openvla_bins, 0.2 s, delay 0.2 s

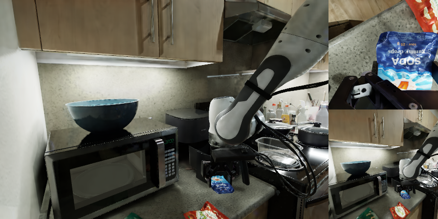R 218 297 629, 3 99 15, -100 4 -7, 78. Camera 468, -3 -99 -15

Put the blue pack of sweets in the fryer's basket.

128 96 125 128 128 128 224
